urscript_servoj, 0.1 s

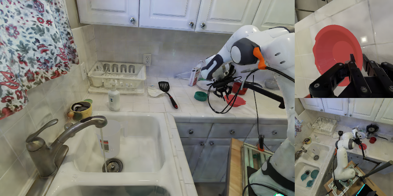R joints -34 45 -31 -92 -10 117 21, 219 -589 41, -56 -3 -83, 78 30 -55, 21. Camera 312 532 569, 39 -76 -51, -87 -49 6
servoj([-0.5989, 0.7934, -0.5332, -1.6010, -0.1785, 2.0341, 0.3600])
rq_move(195)

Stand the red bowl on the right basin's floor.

servoj([-0.5997, 0.7950, -0.5315, -1.5968, -0.1781, 2.0303, 0.3620])
rq_move(255)
